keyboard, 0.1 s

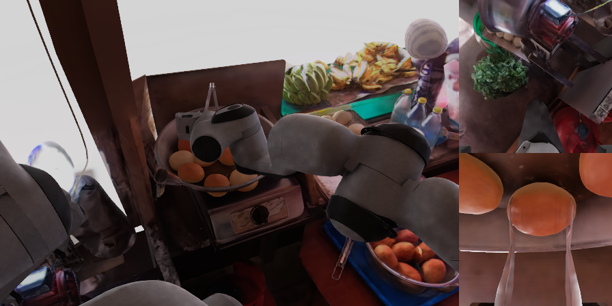R -54 719 961, 0 34 94, -100 0 -1, 49. L -307 576 342, 1 100 0, 50 0 87, 78. Camera 983, 0 67 74, 100 0 0

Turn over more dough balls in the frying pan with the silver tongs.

R> z14
